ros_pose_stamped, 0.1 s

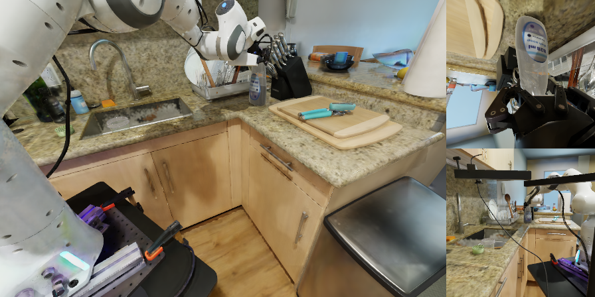R 936 5 363, 79 1 -62, -2 100 -1, 71. Camera 49 -433 513, 66 52 -55, 59 -81 -6
pose: {position: {x: 0.9360, y: 0.0045, z: 0.3629}, orientation: {x: -0.009, y: 0.900, z: 0.000, w: 0.436}}
gripper: {position: 0.0707}

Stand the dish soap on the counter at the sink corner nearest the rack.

pose: {position: {x: 0.9351, y: 0.0049, z: 0.3630}, orientation: {x: -0.007, y: 0.899, z: 0.004, w: 0.438}}
gripper: {position: 0.0297}
